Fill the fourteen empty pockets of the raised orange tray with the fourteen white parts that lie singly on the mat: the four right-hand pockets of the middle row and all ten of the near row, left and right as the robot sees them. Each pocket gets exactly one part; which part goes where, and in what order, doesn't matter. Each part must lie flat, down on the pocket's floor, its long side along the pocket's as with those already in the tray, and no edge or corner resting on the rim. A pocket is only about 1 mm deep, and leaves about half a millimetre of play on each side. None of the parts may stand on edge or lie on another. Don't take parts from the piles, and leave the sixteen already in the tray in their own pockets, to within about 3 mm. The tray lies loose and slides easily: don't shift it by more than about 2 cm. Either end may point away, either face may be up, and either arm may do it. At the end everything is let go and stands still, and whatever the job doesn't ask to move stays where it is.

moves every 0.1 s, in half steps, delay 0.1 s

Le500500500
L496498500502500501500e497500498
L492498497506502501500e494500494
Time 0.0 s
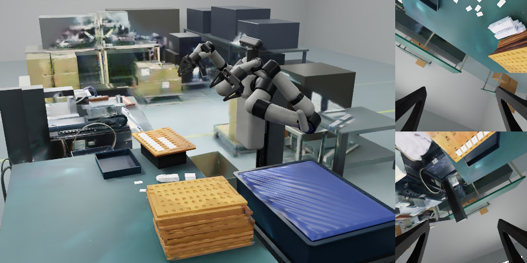C521 R479618774429564471501460408089e555643839 L524613654425561474559544433089e622644654

L489498495509502501500e491500492
L484496492510502504500e488500488
L479494492511502505500e485500486
L475492491514502504500e482498484
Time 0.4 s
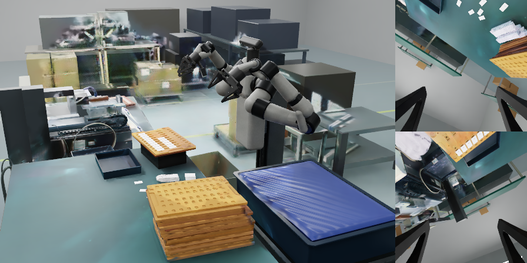C521 R479618774429564471501460408089e555643839 L521614653425563479558548434089e620644652

L471490489517504503500e478496479
L469490490518504504500e476496478
L464490490518504504500e475494480
L461492490520504503500e471492478
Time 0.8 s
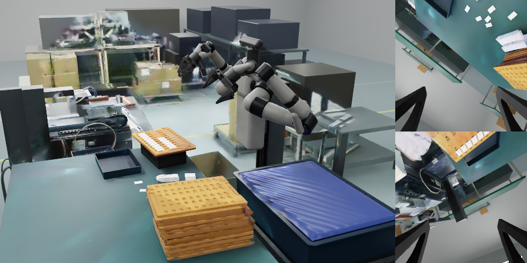C521 R479618774429564471501460408089e555643839 L516614651424564489557556440089e616644649

L458494488522504502500e470490477
L456492492522502502500e470490477
L453494492522502502500e468488476
L449496495522504499500e466484475
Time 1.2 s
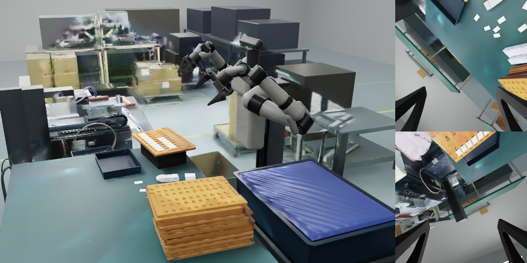C521 R479618774429564471501460408089e555643839 L507615649425566501556565448089e610642644

L449498492523502498500e464482475
L447498495523502498500e464480475
L446500500524502496500e464478478
L446506500523500493500e464474478
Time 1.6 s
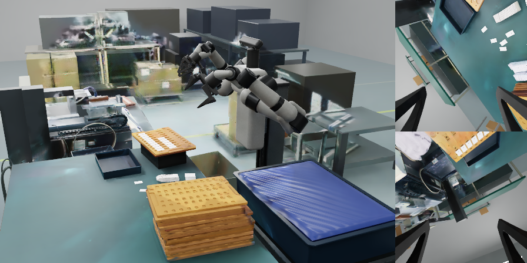C521 R479618774429564471501460408089e555643839 L496617648428568514558570459089e603638639

L448508501519498493500e466472479
L449512503518498490500e467470482
L449516506519498488500e467468482
L452520506517496487500e469466486
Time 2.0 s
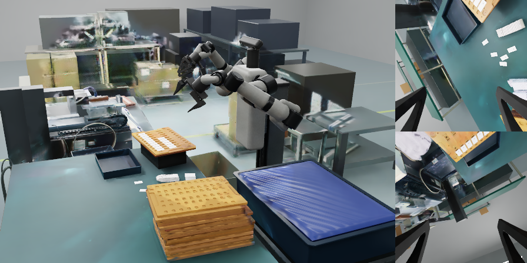C521 R479618774429564471501460408089e555643839 L485624649435572526566570472089e596632635

L456524506515496488500e472464488
L461528506513494487500e474464489
L465532504512492484500e476462490
L471536505511492483500e476460492
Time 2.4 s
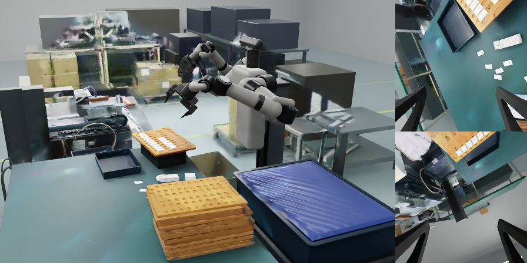C521 R479618774429564471501460408089e555643839 L478631650443576532574564481089e591627633

L476538504509490482500e480460495
L482542503506490483500e483460497
L488546500504488482500e487460499
L498546496503488480500e490460501
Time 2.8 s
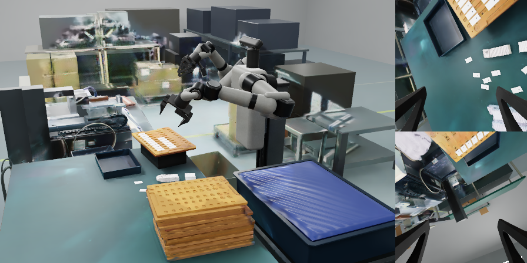C521 R479618774429564471501460408089e555643839 L474643652453582534585552490089e587619632

L503548495502488482500e492460502
L510548492499486483500e495462504
L518550490497486482500e497464505
L522550488497486482500e499464506
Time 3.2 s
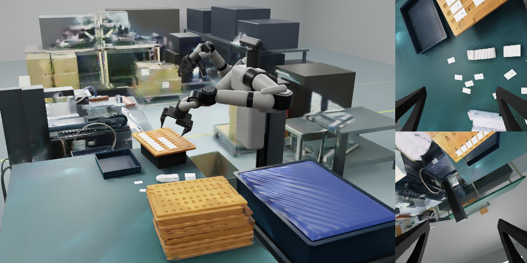C521 R479618774429564471501460408089e555643839 L477656652464588532593538499089e586612632

L527550484495486481500e500466507
L532544482494486482500e502466508
L535540482493486484500e506468509
L540542478492486486500e508470510
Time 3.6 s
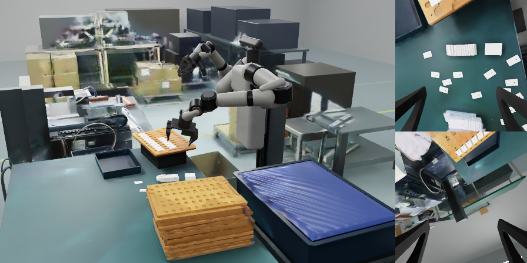C521 R479618774429564471501460408089e555643839 L485668650476593528597523507089e586606634

L541540479492486486500e508472510
L544536478492488486500e508474510
L542530477491488488500e508478510
L541528476490488489500e511480509
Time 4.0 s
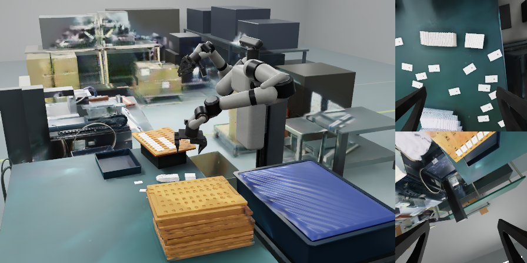C521 R479618774429564471501460408089e555643839 L495678647486596523598511515089e588601636

L540528480492490490500e509482508
L539524482494492491500e509484508
L535518482494492491500e509484508
L529514483493492493500e507486507
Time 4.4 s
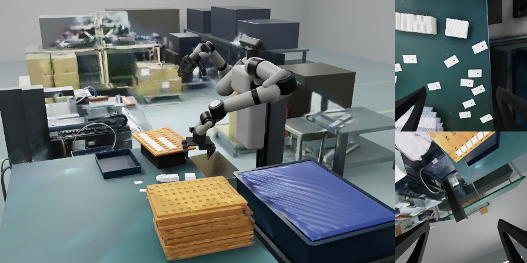C521 R479618774429564471501460408089e555643839 L505684644494598518598502521089e590597637

L523512486493494496500e506490506
L516508489495496497500e507492504
L514506490e505494503
L507502493e503496502
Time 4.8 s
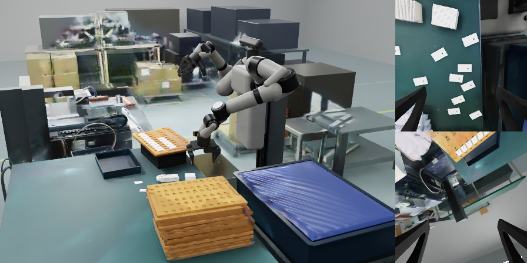C521 R479618774429564471501460408089e555643839 L510687642498599515597498525089e591596638

L500500496e502498501
L497498498
L497498498
L497498498
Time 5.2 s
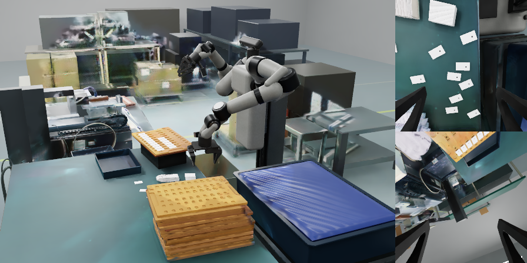C521 R479618774429564471501460408089e555643839 L511687641498599515597498525089e591595638

hold
hold
hold
L501512498500498500460
L501524498500498500460
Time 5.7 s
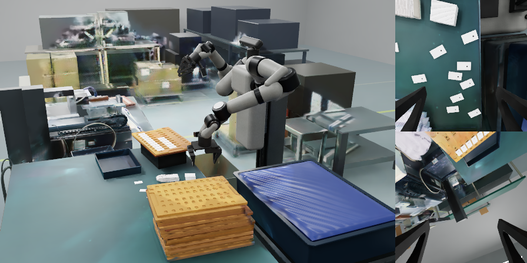C521 R479618774429564471501460408089e555643839 L511687641497599514597499526082e591596638

L504554500500500500470
L507580504501500498491
L512594507
L509592505
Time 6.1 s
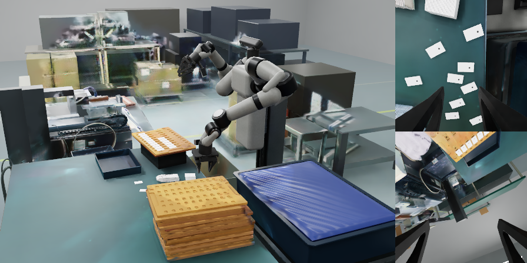C521 R479618774429564471501460408089e555643839 L511698639496599513596500527043e589600637

L506576506
L506562509
L503540511
L500526507
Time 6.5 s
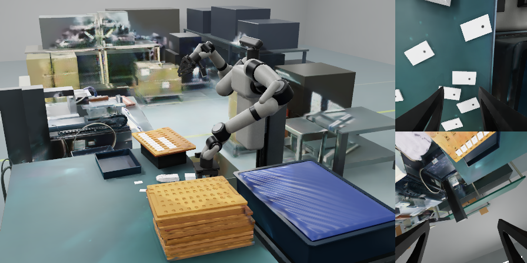C521 R479618774429564471501460408089e555643839 L512711638497599512596499528043e585607636

L499512506
L499506506
L499502506
L499502506
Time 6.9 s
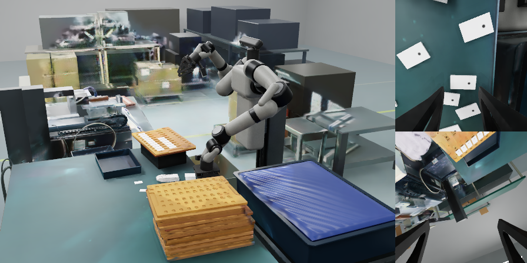C521 R479618774429564471501460408089e555643839 L513713639497599513596499527044e585609635

L497502505
L498500503
hold
hold
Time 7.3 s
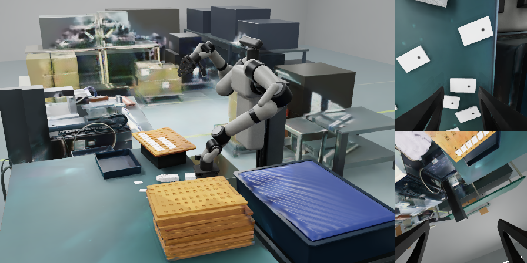C521 R479618774429564471501460408089e555643839 L513714640497599513596499527044e584609635

hold
L501504503500502500500
L501506506
L503510507500504500500
L500510507
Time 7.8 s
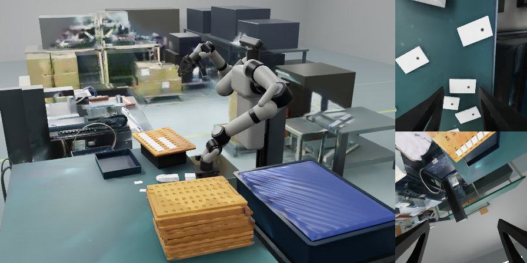C521 R479618774429564471501460408089e555643839 L513714640497599513597499526044e584610635

L500510507
L502510504
L504510500
L504508500
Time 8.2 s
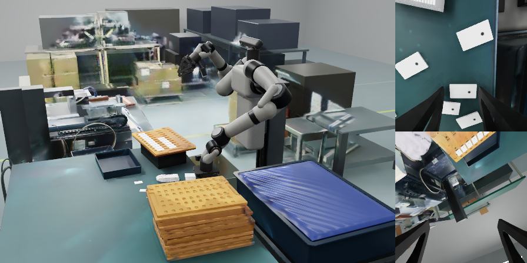C521 R479618774429564471501460408089e555643839 L512716641497599513597500525044e584610635

L503506502
L503504499
L503504499
hold
hold
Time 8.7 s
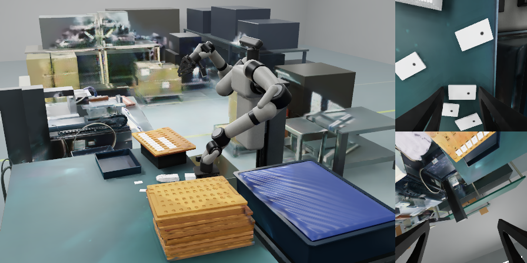C521 R479618774429564471501460408089e555643839 L513716641497599513597499525044e584611635

hold
hold
L500502500
L500504500
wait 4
L501502498500502500495
L501502498500502500495
L503502499501500498495
L503502499501500498495
L503502499501500498495
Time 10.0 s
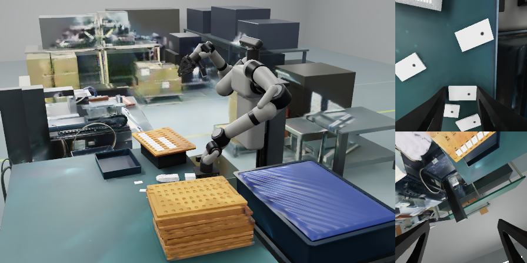C521 R479618774429564471501460408089e555643839 L512717641497599513597500524038e584611635

L502502501501500498495
L503492499500500500495
L503482499500500500495
L502468497500500500495
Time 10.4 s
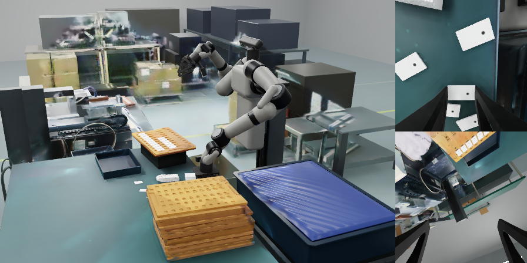C521 R479618774429564471501460408089e555643839 L513716640497599513597500524033e584611635

L501456494500500500495
L497458493500500500508
L496468495
L497482501
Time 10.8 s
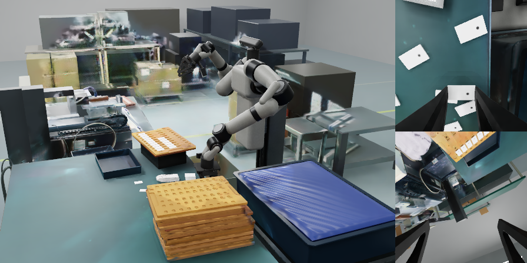C521 R479618774429564471501460408089e555643839 L514711639498599513597499525033e586607636

L498488503
L496490502
L496490502
L496490502
L496490502
L496492502
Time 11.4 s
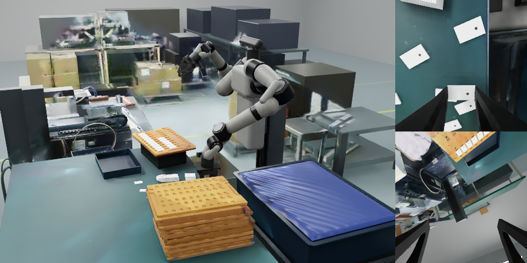C521 R479618774429564471501460408089e555643839 L513710639498599513597499524033e586607636

L497494501
hold
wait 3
L498488499
L499478497
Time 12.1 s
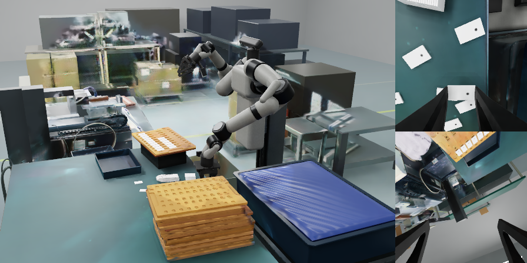C521 R479618774429564471501460408089e555643839 L513709640498599514597499524033e586606636

L487458513
L476444532
L453438565502496504500
L439440587507494504500
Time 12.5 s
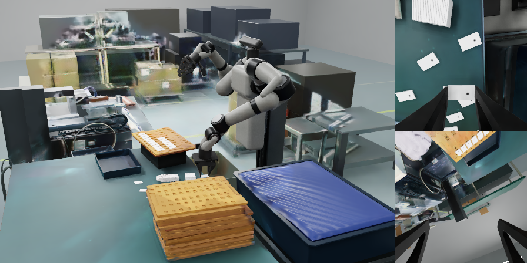C521 R479618774429564471501460408089e555643839 L510700644497599514597499524033e586603636

L431444608512494507500
L426444612514492508500
L426450612514490508500
L421452613513490510500
